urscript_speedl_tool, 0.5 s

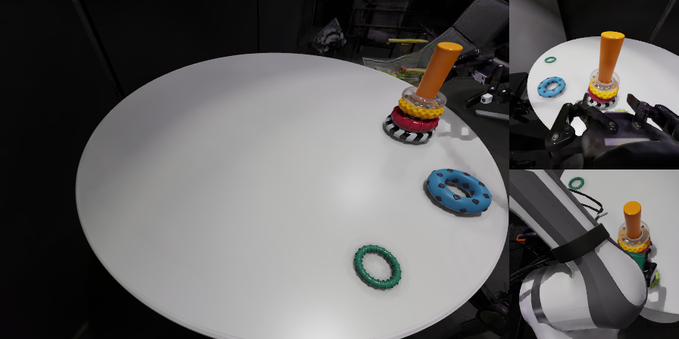R 414 270 482, -85 50 -16, -18 0 98, 88. Camera 359, -1 72 69, 100 1 0

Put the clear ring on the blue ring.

speedl(in_tool([0.000, 0.000, 0.000, 0.00, 0.00, 0.00]), a=5)
rq_move(0)
